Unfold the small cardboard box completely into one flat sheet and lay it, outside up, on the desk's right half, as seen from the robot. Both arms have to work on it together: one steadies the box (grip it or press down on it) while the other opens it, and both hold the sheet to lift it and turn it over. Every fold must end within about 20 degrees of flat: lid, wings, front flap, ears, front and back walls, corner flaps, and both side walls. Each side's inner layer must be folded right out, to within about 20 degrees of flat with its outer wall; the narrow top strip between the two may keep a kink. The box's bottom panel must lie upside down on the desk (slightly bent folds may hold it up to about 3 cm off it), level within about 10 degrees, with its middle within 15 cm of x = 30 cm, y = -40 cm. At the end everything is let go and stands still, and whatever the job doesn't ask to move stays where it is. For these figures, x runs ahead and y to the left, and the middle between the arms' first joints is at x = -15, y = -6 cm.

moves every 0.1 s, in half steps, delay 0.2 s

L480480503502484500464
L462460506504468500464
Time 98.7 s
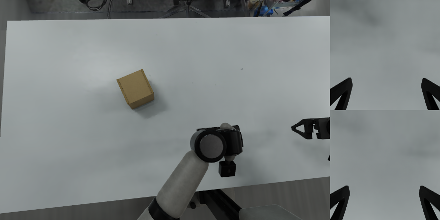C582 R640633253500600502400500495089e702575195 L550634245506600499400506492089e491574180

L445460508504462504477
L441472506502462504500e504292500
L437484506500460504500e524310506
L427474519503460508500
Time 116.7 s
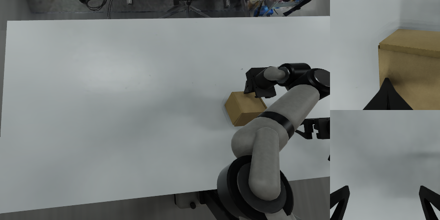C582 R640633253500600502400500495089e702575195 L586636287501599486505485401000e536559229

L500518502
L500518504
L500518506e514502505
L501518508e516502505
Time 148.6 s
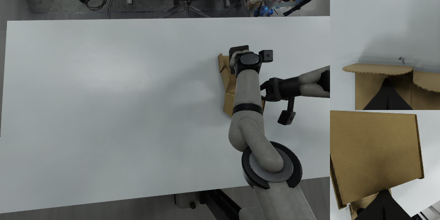C582 R585627281455589500411455493000e668553230 L590654322539590518507517402000e552569233

R508504462498500496500 L497510480488498505500
R508506470 L497510482490500503500
R506510468 L495510480492498505500
R506512464498500496500 L495510478489498507500
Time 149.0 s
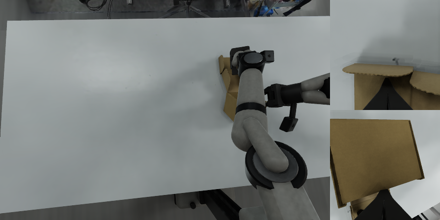C582 R585626276456590501410456493000e671550228 L590654320537592515506513401000e553568234

R507512460496500494500 L497510478490498505500
R508512468496500496500 L495510480492498503500
R508514466 L495510478492500503500
R506518462498500496500 L492510475490498505500
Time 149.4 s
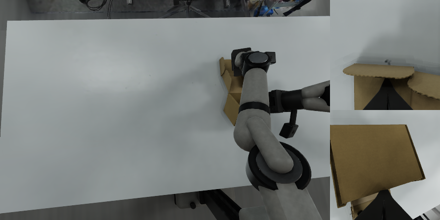C582 R585626272457590502410457494000e673549227 L591654318534593511506510401000e553567234

R509522460496498494500 L494508474489498507500
R506520462496498496500 L492510475490498505500
R508522464 L491510477490498505500
R509526460496498496500 L492510475492498505500
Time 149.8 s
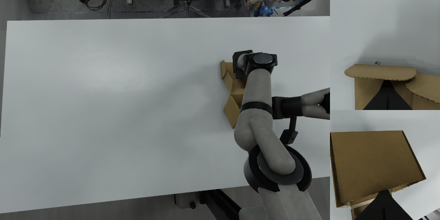C582 R585628267458591502409458494000e674548225 L592654314532595507505506400000e551567233

R509528458496498494500 L492508473492498505500e482504497
R508524466 L489510479492498503500
R508524466 L489510479492498503500
R508526468 L491508477492498505500
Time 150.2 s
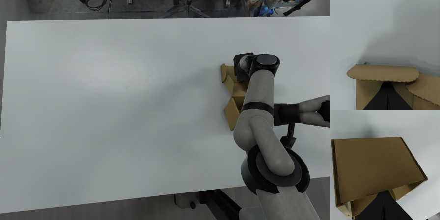C582 R586630262459591502409460494000e676548224 L592654311530595503505502400000e550566233

R508528466 L488510473491498507500
R508530466496500496500 L492508475490498505500
R508532464496500496500 L490510475490498505500
R506528468 L491508479492498505500
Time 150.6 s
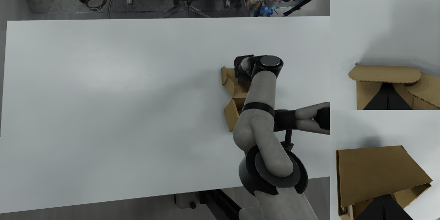C582 R586633258461592502408461493000e677549223 L592654308528596500505499400000e549566233

R506530468 L491508481494498506500
R508534466 L491510481494498506500
R508530468494500496500 L491510485494498504500
R508520476494500496500 L491498489
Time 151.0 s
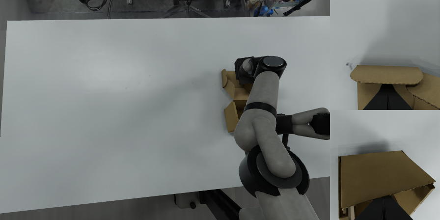C582 R586637255462592503408462493000e677550223 L593654306525597497505496400000e549565233

R505514482 L491486491
R505512482 L488476493
R503508486 L490468499
R500502494 L496460504
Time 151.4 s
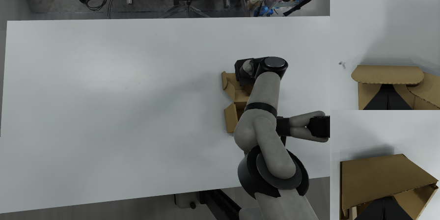C582 R587639253463593501407463494000e677551223 L592653304525597495506493400000e548564232

L500460500
L500462500
L496468500
L494468500504508500500
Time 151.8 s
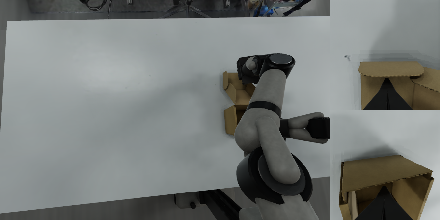C582 R587639252463593501407463494000e677551223 L592647304525597495506494400000e545561232

L494466498506518498500
L494462500508522497500
L494466502508518499500
L494468498508518499500
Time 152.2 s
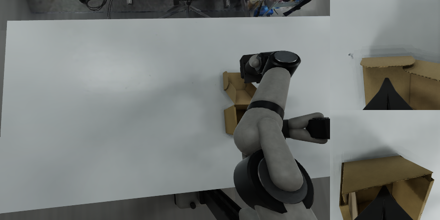C582 R587639252463593501407463494000e677551223 L591642304526597497497497400000e542558231

L496466496508520499500
L492462497510522499500
L490466499508518499500e473488490
L490468495508518499500e471490488
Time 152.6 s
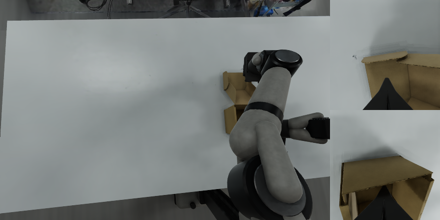C582 R587639252463593501407463494000e677551223 L591636303527596499484503401000e537555229

L492468493508520497500
L491468491510522497500
L490470495508516499500
L490470495508516501500
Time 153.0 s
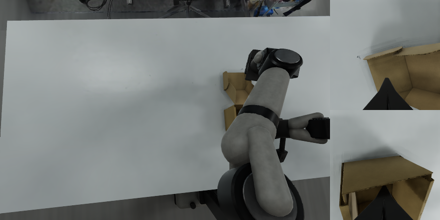C582 R587639252463593501407463494000e677551223 L589631302530596500471509405000e532553227

L491468489510520499500
L491466487510524499500
L486472493510518499500
L489474491510516499500
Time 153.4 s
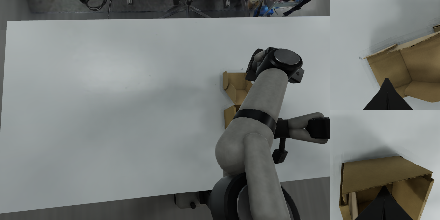C582 R587639252463593501407463494000e677551223 L588627299531595501459515410000e528550225

L489474483510520499500
L487470485510522497500
L489472489510518499500
L489476487510516499500
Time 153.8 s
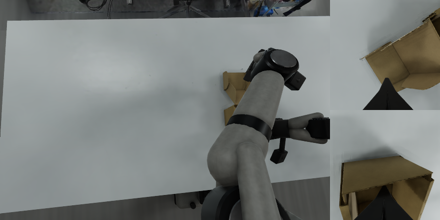C582 R587639252463593501407463494000e677551223 L586623296533594502447520417000e524547222

L491476481512520497500
L487478479512522497500
L487482485508516499500
L489484483508516497500
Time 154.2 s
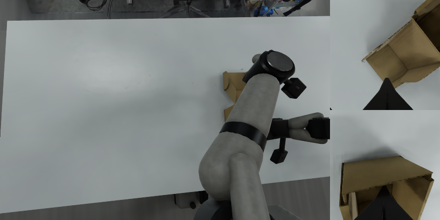C582 R587639252463593501407463494000e677551223 L584620292535594503437526427000e520545219

L493484478510522497500
L488486473512522497500
L489488479510516499500e479498481
L491492479510518499500e479500483
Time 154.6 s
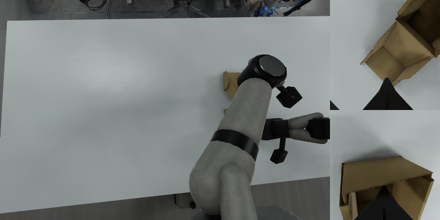C582 R587639252463593501407463494000e677551223 L582618288537593504429531437000e517544216

L494496476508520497500
L492500469508520495500
L494500476508516497500
L496504476508518497500
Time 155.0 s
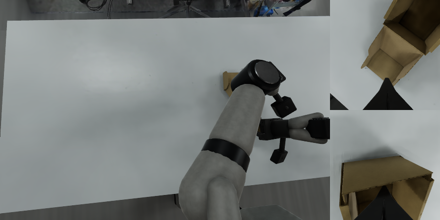C582 R587639252463593501407463494000e677551223 L580617284539592505422536449000e513543213

L500506474508520497500
L498510472508520497500
L498508476508518497500
L501508478506516496500
